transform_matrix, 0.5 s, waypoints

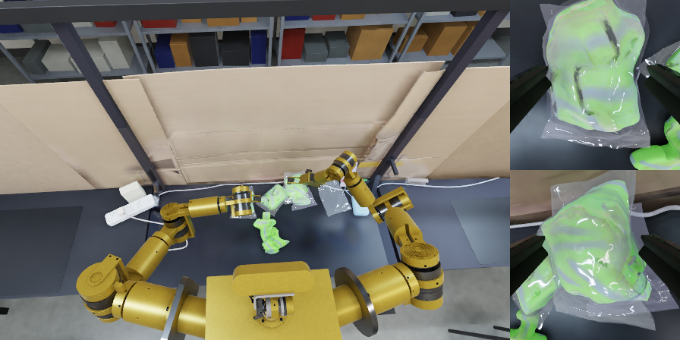R 530 -212 81, 37 20 -91, -7 -97 -25, 91. L 474 61 35, 31 -1 -95, -3 -100 0, 91. Camera -93 35 1292, 51 -3 -86, -6 -100 -1
right matrix: 0.926 -0.073 0.370 0.530 -0.158 -0.966 0.203 -0.212 0.342 -0.247 -0.907 0.081; gripper: 0.091
left matrix: 0.950 -0.033 0.310 0.474 -0.033 -0.999 -0.008 0.061 0.310 -0.003 -0.951 0.035; gripper: 0.091

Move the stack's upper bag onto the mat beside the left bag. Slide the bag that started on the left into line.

right matrix: 0.926 -0.062 0.371 0.532 -0.147 -0.968 0.203 -0.208 0.347 -0.243 -0.906 0.072; gripper: 0.040
left matrix: 0.950 -0.034 0.309 0.475 -0.033 -0.999 -0.009 0.062 0.309 -0.002 -0.951 0.027; gripper: 0.041
